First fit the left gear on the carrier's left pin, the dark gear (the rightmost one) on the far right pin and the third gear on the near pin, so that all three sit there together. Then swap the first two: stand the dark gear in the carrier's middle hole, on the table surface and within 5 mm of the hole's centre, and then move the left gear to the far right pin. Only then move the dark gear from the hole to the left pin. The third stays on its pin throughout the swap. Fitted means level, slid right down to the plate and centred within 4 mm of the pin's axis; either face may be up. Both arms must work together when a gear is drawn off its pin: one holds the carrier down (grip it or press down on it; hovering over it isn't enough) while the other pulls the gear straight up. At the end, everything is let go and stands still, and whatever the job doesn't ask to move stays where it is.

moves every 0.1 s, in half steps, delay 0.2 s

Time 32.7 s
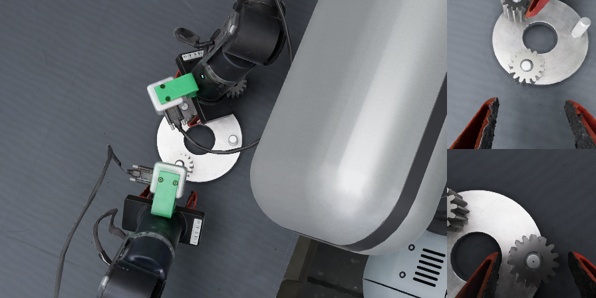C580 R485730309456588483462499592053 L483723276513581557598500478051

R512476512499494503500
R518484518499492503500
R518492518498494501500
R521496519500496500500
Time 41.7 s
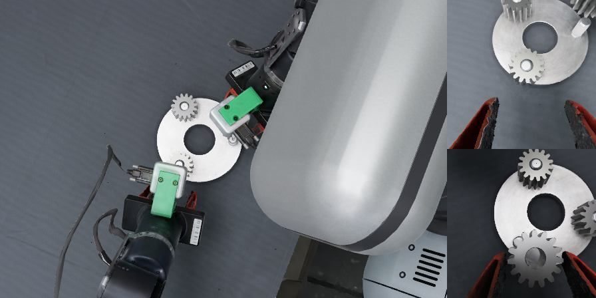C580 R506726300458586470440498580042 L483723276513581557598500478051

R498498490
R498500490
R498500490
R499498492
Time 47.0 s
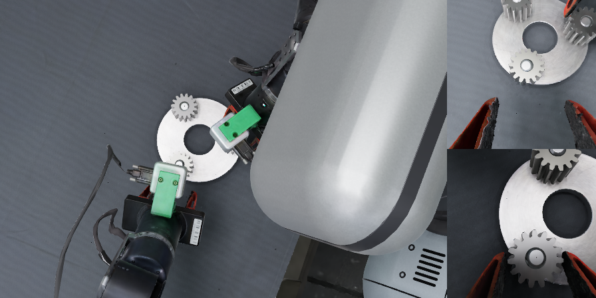C580 R505735296457585470440499580042 L483723276513581557598500478051

R498500501500500500507
hold
hold
hold
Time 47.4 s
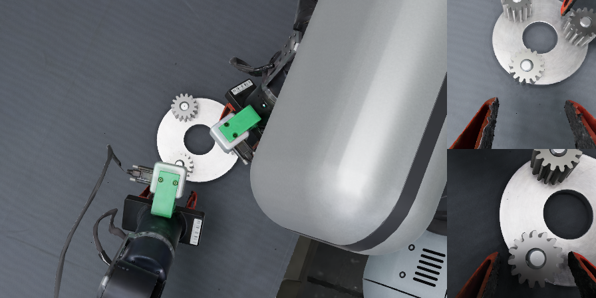C580 R505735296457585469440499580052 L483723276513581557598500478051

R500488500
R500476500
R498470501
R497472499
R496472500
R494472500501502497500
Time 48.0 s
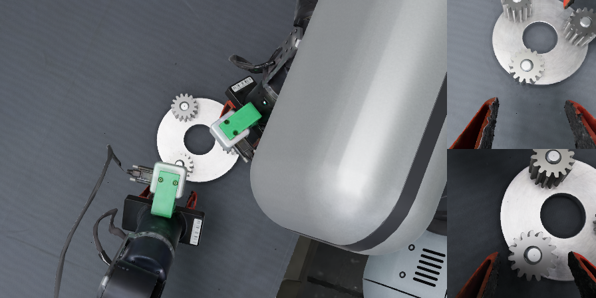C580 R505730297458585470440499580052 L483723276513581557598500478051

R487476505501504497500
R481482506502504499500
R477490512502504499500 L505500502501504502460
R473494513503506497500 L510502502502510506460
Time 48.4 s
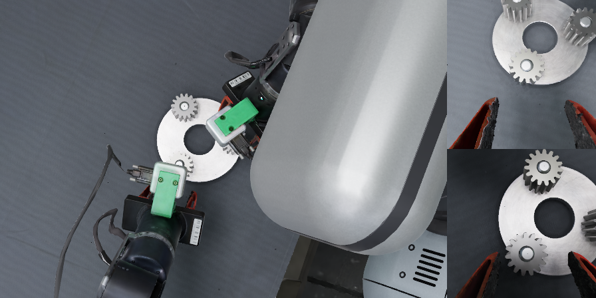C580 R504727298458586471442499581052 L483723276513581557598500478051

R470496517503506497500 L513502505503512507462
R466496518504506498500 L513502505503512507481
R468496518503506497500 L520502507502514506500
R473498513501506497500 L518502506502512506500
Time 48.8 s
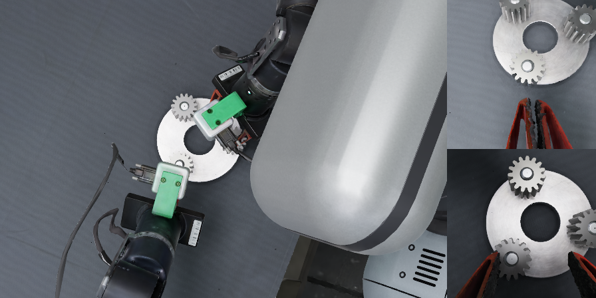C580 R499726301460588474445499583052 L484723276512581558595506471000

R471496514502506499500 L516502506502510506500
R474498515503506497500 L518502506502510506500
R469498515503506497500 L518502508502512506500
R468496516503506497500 L518502508502512506500
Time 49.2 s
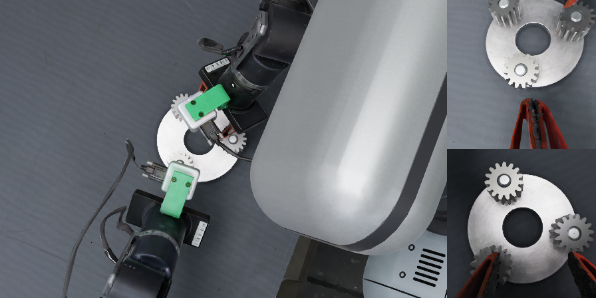C580 R495726304461589477448499586052 L486724277513581558593511465000

R469498515503506497500 L518502508502512506500
R469496515503506497500 L518500508502512506500
R476498510501506497500 L516500506502510504500
R480500508 L521504509504518509500
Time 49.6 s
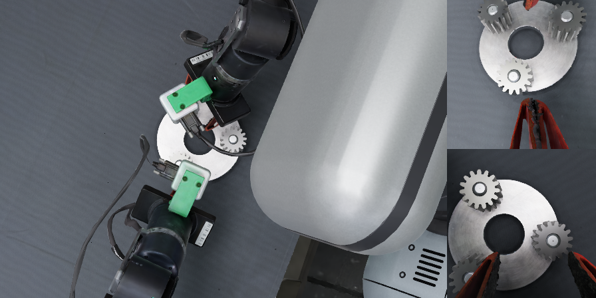C580 R490726307463591480451499587052 L487724278513581558590515459000

R482504508501504497500 L531506511504528516500
R488504507 L528504510502520510500
R491506504 L527504513505520511500
R496510502 L529508512507528517500
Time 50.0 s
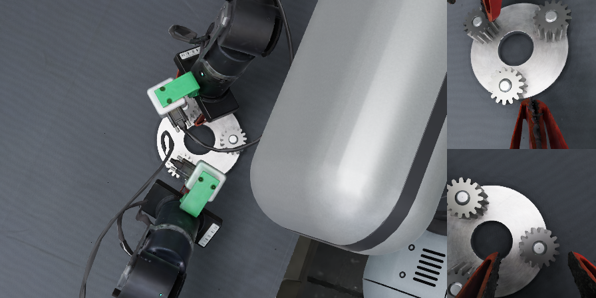C580 R487727309463591482453499589052 L491725279515581557582522448000

R498510501 L528508510504522509500
R499506498 L524508512504520509500
R501504497 L522514512504526516500
L519512509502518510500
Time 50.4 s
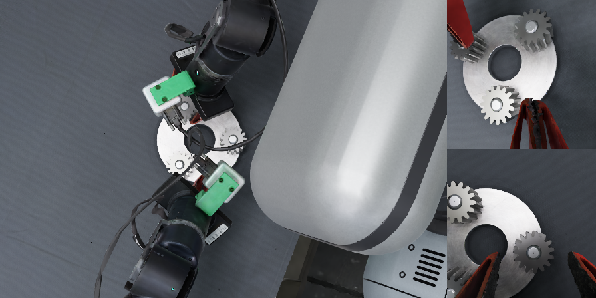C580 R486727309463591482454499589052 L494726281516580557569532436000

L514512512501516508500
L511516511503520512500
L512516508504516509500
L509516507502508504500
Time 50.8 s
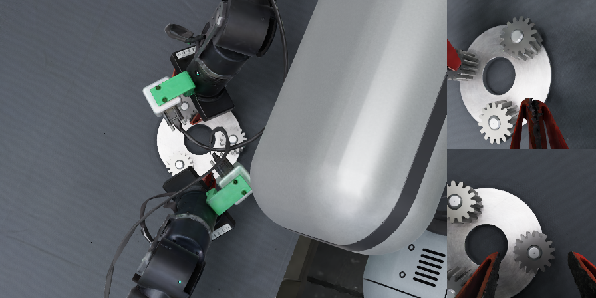C580 R486727309463591482454499589052 L497729282517581556556539427000

L505518507
L505516507
L507514506503502501500
L506514504
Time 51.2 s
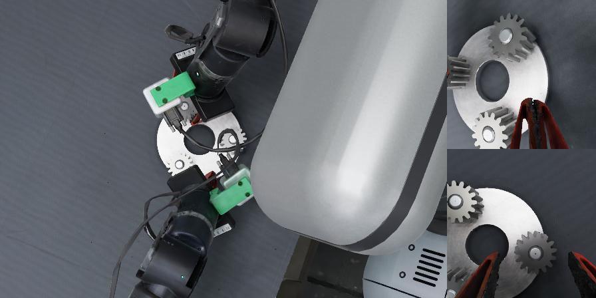C580 R486728309463591482454499589052 L497733283517581556553540425000

L506514504
L504510505
L505508507500502500500
L507508506
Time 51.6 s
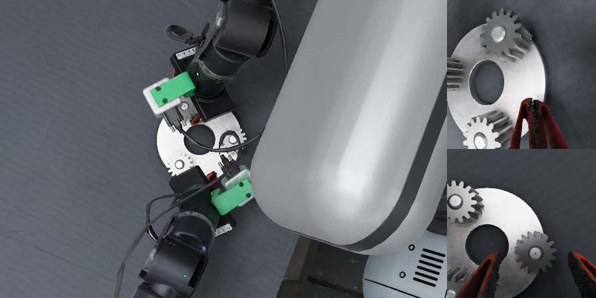C580 R486728309463591482454499589052 L497735283516581556552541425000

L506508504
L508508503
L506508504502502499500
L506508504
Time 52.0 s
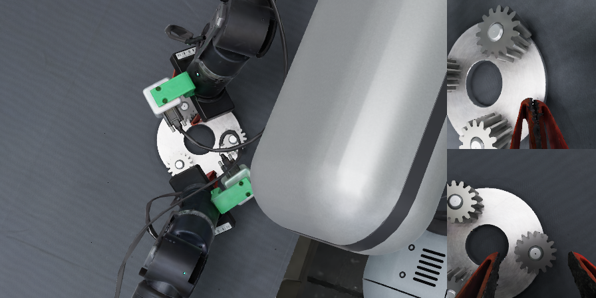C580 R486728309463591482454499589052 L497736283517581556552541425000

L505510502
L504512500
L504514500
L504516500498500501500
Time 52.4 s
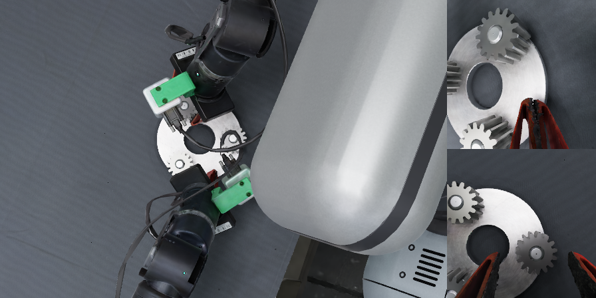C580 R486728309463591482454499589052 L498736284517580557551543425000

L504516500
L504518500
L504520498
L504522498
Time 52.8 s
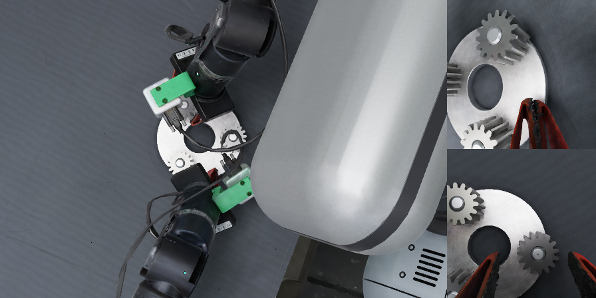C580 R486728309463591482454499589052 L498736285517580558550543425000

L503524497
L503524497
L502524495
L501524493
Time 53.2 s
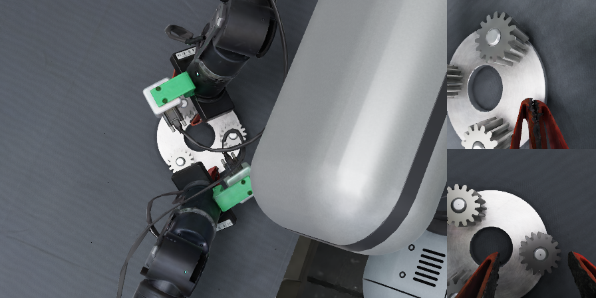C580 R486728309463591482454499589052 L498736285518579559550544425000

L501524493
L501524493
L501524493
L501524493
L501524493
L501524493
R497504508 L501524493
R495508515 L501524493
R496508517 L501524491
R500508515 L501524493
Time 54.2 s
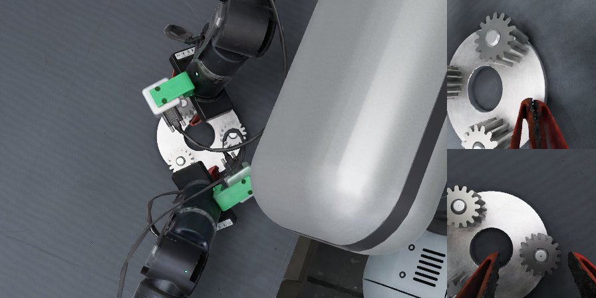C580 R485728309463591481453499588052 L498736285518579559550544426000

R500510511 L501524493
R501510508 L501524493
R502518506 L501524493
R502526506 L501524493
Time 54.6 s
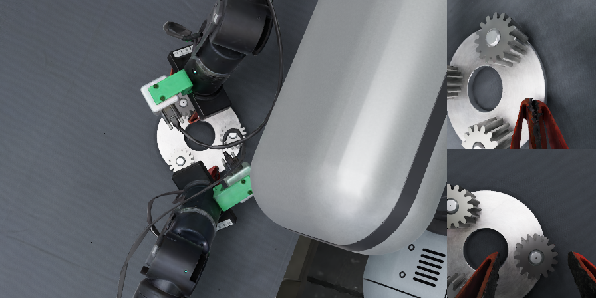C580 R485730310463591481453499588052 L498736285518579559550544425000

R502528506 L501524493
R502528506 L501524493
R502516504500502500478 L501524493
R503508503500502500478 L501524493
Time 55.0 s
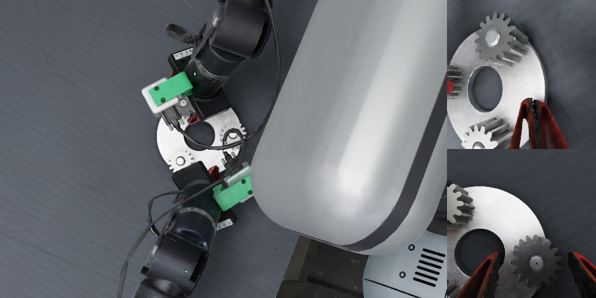C580 R485734310463591482453499588047 L498736285518579559550544425000

R503502501500502500488 L501524493
R503502501499500498489 L501524491
R503502501499500498489 L501524493
R503502503500502500489 L501524493
R501494502 L501524491
R501488502 L501524491
R499478503 L501524493
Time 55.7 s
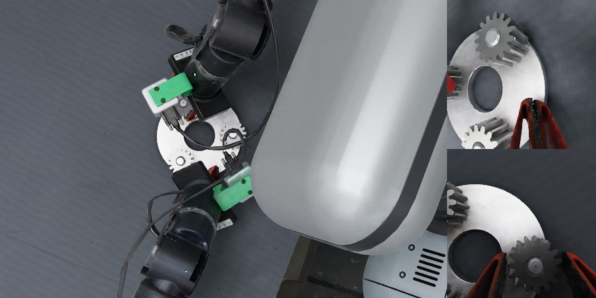C580 R485735310463591482454499589042 L498736285518579559550544425000

R498470505 L501524493
R496462502 L501524491494500500500
R494458500 L501524491494500500500
R494464500 L500524489493498499500
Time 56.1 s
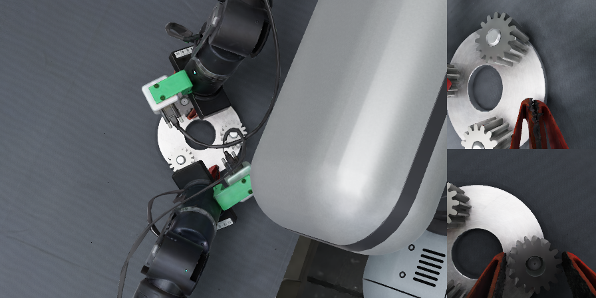C580 R485732311464592483455499589042 L498736286518579559549545425000

R494472500 L500524489493496499500
R494480502 L500524489493496499500
R494484502 L499512487493498499500
R494486502 L498500486493498499500
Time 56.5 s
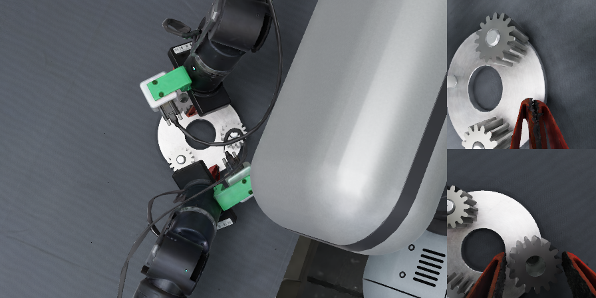C580 R485728311464592482455499589042 L498736286518579559549545425000

R494486502 L498490484493498499500
R496486502 L498484490
R494488502 L495480489
R494488502 L495480483
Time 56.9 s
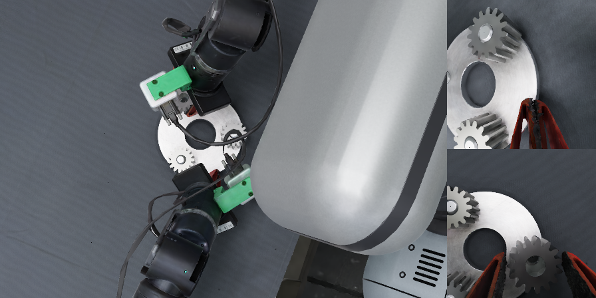C580 R485728311464592482455500589042 L498735284518581556550542424000

R494488502 L493476477
R494486502 L490478476
R496490502 L493486483
R500490496 L492488482498494496500
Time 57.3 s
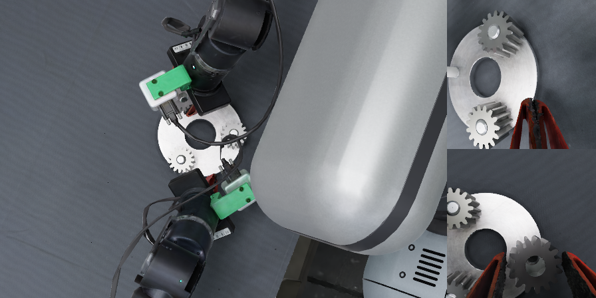C580 R485726311464591482455499589042 L497731280518581556550542424000

R505490491 L493486477494488492500
R505488485 L488486472494486490500
R503488486 L491488478494488492500
R505490476 L490492480494490492500
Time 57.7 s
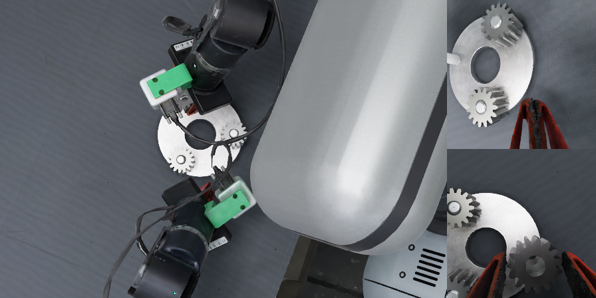C580 R486725311463592483456499590042 L495729276518582555558536427000

R509492470 L491490484494490492500
R512496462 L488490486494488492500
R515498459 L488490486496490491500
R513498464 L491494489497492493500
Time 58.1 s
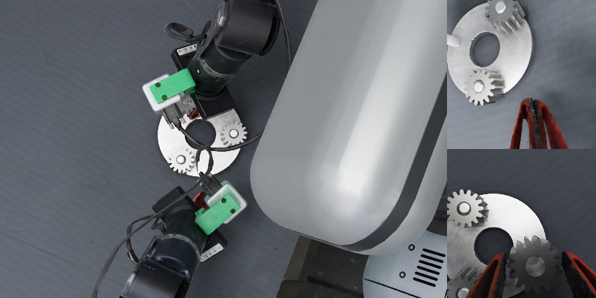C580 R487724308463592484456498590042 L493727273519583553565530430000

R511500469 L483496490494488492500
R510502472 L478494490493484488500
R512502471 L470494491493484488500
R510500476 L482498492495490493500
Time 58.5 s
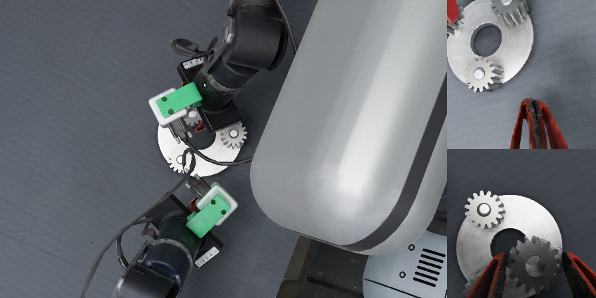C580 R489725304463592484456498590042 L491726272521583552572523435000

R506502482 L483500496495490493500
R502504488 L482500499494490492500
R504506488 L476500499494488492500
R502508488 L480500500494488492500
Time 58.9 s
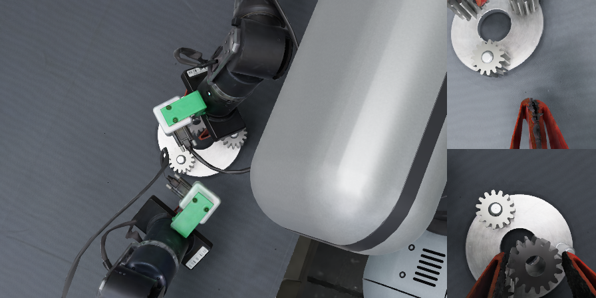C580 R490725301463591483455499590042 L487726270522584550578516440000

R502508490 L483498501495490493500
R501504491 L487498501498494496500
R500508494 L492500501498496496500
R500510494 L494500500498496494500
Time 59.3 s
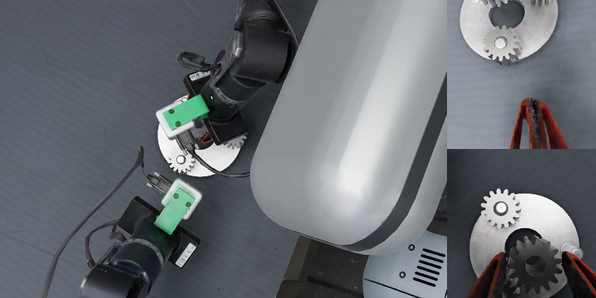C580 R491726300463591483455499589042 L483725270522584549583510445000

R500512494 L490500502498494494500
R500512496 L491498504498494496500
R500512494 L494500502498496496500
R500510494 L494498502
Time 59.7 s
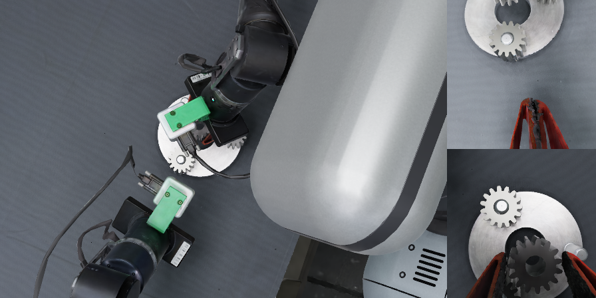C580 R491728300463591483455499589042 L481726270523584549585507448000

R500510494 L494500500498496496500
R500508494 L494498502
R500506494 L496500502499498498500
R500506494 L496498502499498498500
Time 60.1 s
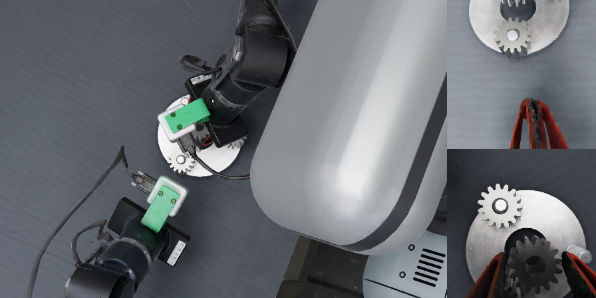C580 R491730300463591483455499589042 L480726270523584548586505450000

R500506494 L496498502499498498500
R500506494 L496498502499498498500
R500506494 L496500502498496496500
R498506494 L497500503
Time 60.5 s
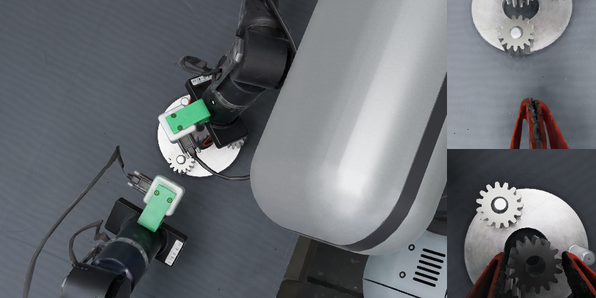C580 R491731300463591483455499589042 L479726270524585548587503451000

R498506494 L497498503
R500506496 L497498503499498498500
R500506494 L497498503
R500506496 L497500503499498498500
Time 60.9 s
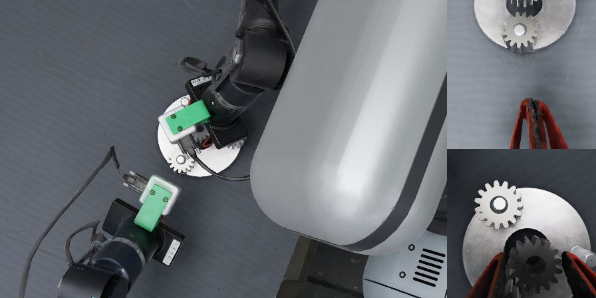C580 R491732300463591483455499589042 L479726270524585548588502453000

R498506496 L500498504
R498504496 L500498504499498498500
R498502496 L502498504
R498502496 L502498504
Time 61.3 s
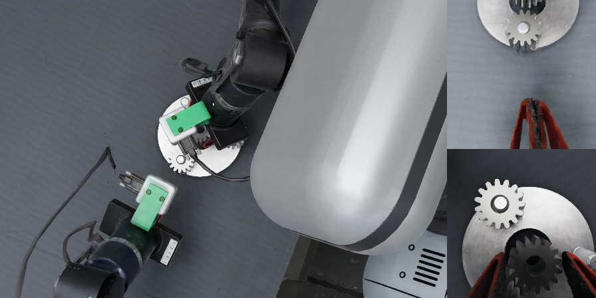C580 R491733300463591483455499589042 L478726270524585547589501454000

R498502496 L502498504
L503500503
L503500503
hold
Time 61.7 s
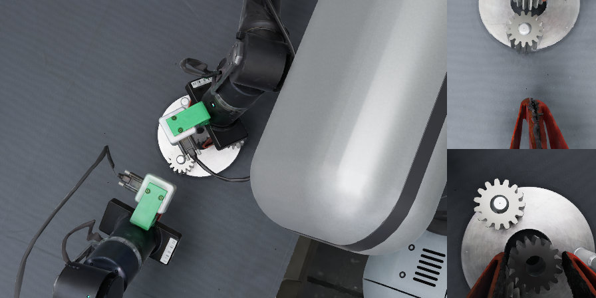C580 R491733300463591483455499589042 L478725270524585547589501454000

hold
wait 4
R501502497
R503504497
R504506498
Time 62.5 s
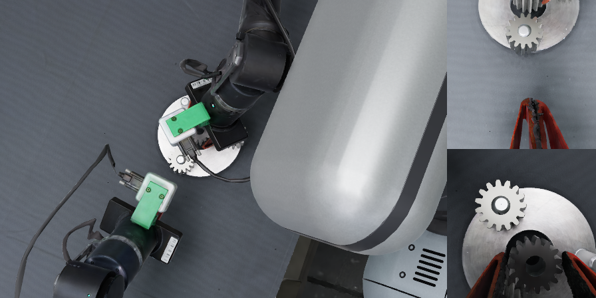C580 R491733299463591482455499589042 L478725270524585547589501454000

R504506498
R503506501
R501508502
R501508502
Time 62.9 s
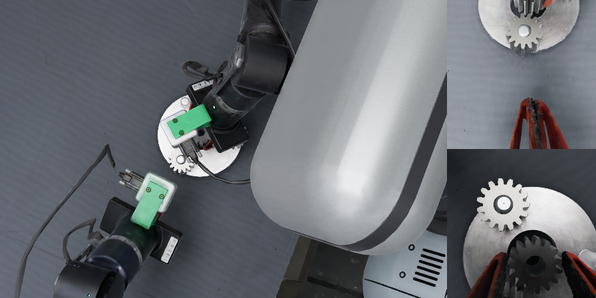C580 R492734299463591482455499589042 L478725270524585547589501454000

R501508502
R501508502
R499510503
R501510502
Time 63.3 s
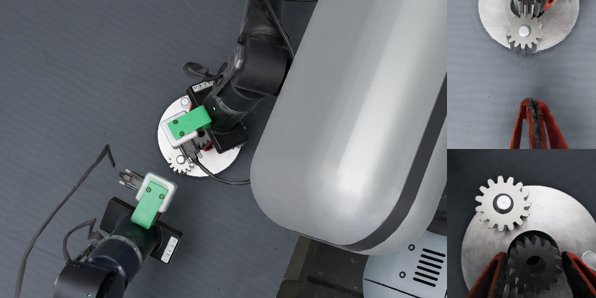C580 R491735299463591482455499589042 L478725270524585547589501454000

R501508502
R501504502499500498514
R501502502499500498510
R502502504502500499506
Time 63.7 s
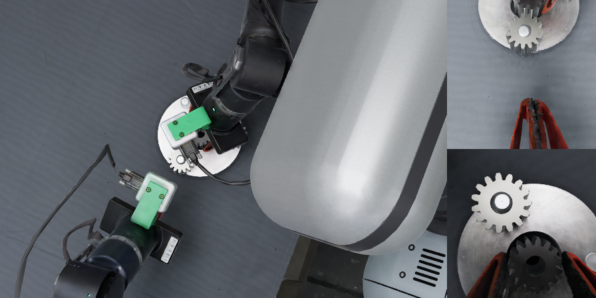C580 R491736298463591482454499589048 L478725270524585547589501454000

R502502506
R502502504
R502502504
R502490504 L500500504500500500540
R502478504 L504502509500498500540
R498468501 L505502513498498501540
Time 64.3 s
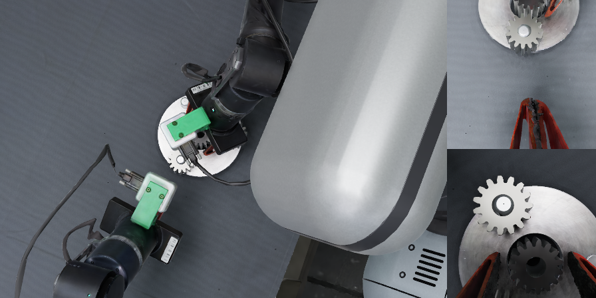C580 R491736299464591482454499589051 L478725271524585547589501454010

R497464499 L505502511498498501523
R497466499 L505500511500498500510
R501466502498500501460 L504502514498498501500
R502468506500500500460 L505502517499496503500
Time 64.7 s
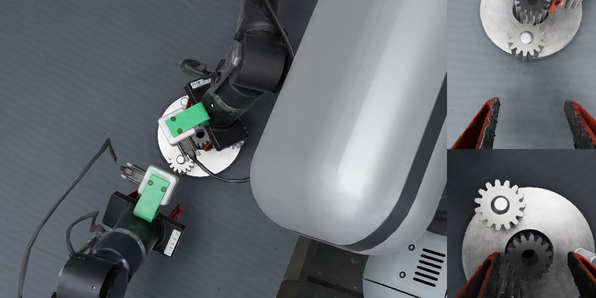C580 R491730299464592483455499589044 L479725273523585547590500457052

R508476514499498503463 L509502522499496503500
R514484522495496504482 L511502521498496501500
R512494523 L511502517
R512500530499500503500 L509502511
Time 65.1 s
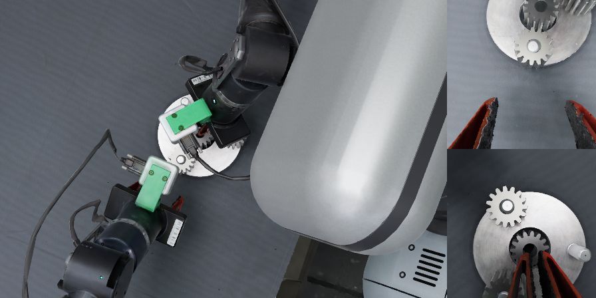C580 R493726299463591480453501588000 L479726276520586547592500460052

R516500528497498503500 L505504507
R522502532494498502500 L505504507498498501500
R525504535494498500500 L504504509
R525504535494498502500 L506502510498498501500
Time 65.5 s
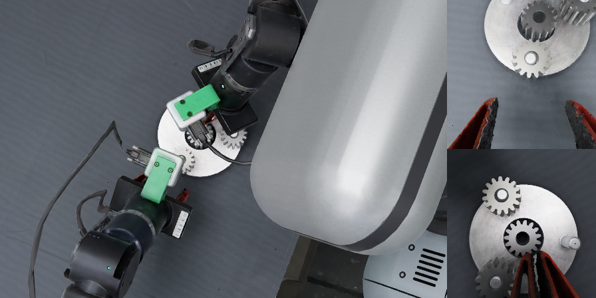C580 R495726304462589477451502587000 L481726278520586547592500461052

R524504536496498502500 L506502508
R520506528 L505502507
R520510526496500500500 L505504513500496500500
R520512522494496502500 L508506520498494501500
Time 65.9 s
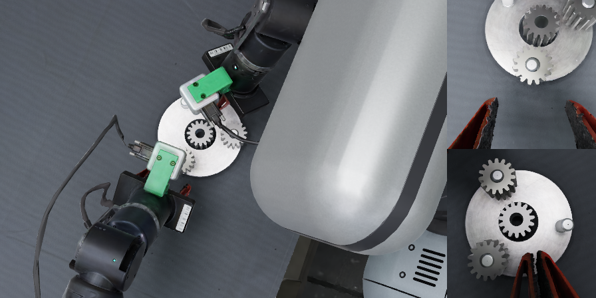C580 R498726309461588472448504585000 L482726281519586547593500462052

R520516526496498502500 L510504520
R515518520 L512502523499496503500
R510520513497500499500 L509504522497494503500
R507518506 L513504521498496501500
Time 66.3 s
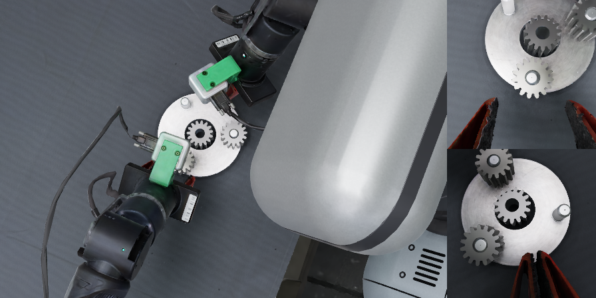C580 R501728311460586469446506584000 L482726284516587546594500466052

R503520507497500499500 L509502516
R502522504 L503504507
R502524506 L500504504
R503522503 L502504504
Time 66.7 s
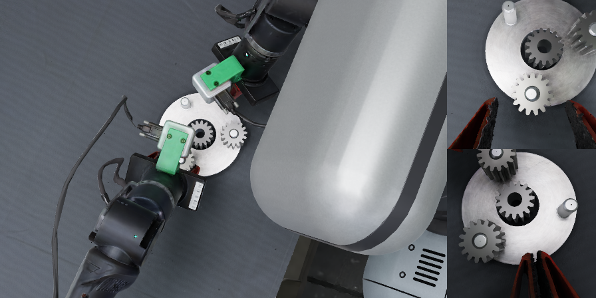C580 R501731311461585466445508583000 L484727287516587546595500467052

R503518501 L502504504
R502516499 L502504504498498501500
R502514499 L500502504
R502514499 L502502504
